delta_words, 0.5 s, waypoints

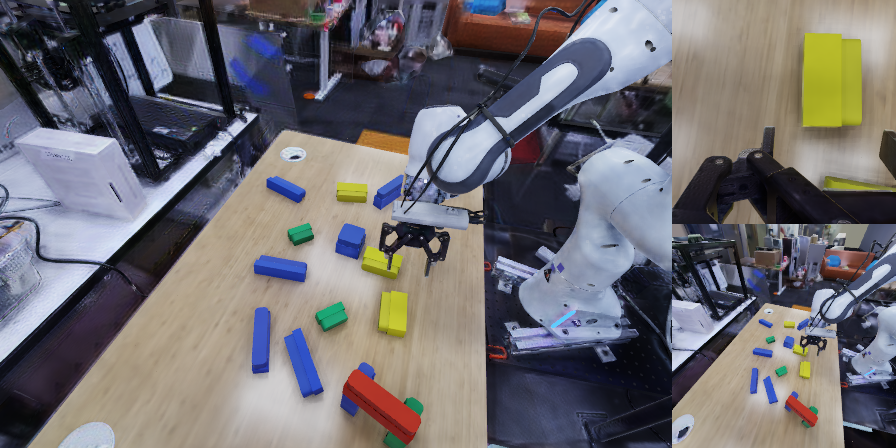R 185 590 431, -7 90 -42, -98 1 19, 76. Camera 686, 3 72 69, 100 -5 0

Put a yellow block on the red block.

R left 9 down 11 away 2 tipleft 1 open 1
